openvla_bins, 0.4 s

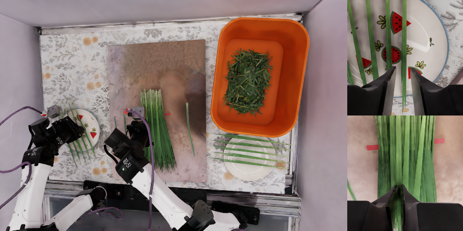R -106 61 812, 11 -50 86, 99 -3 -15, 7. L -421 60 894, -1 -41 91, 91 -38 -16, 21. Camera 872, -15 8 -99

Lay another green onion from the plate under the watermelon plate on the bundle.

128 128 129 127 129 128 17 128 129 130 126 129 128 63
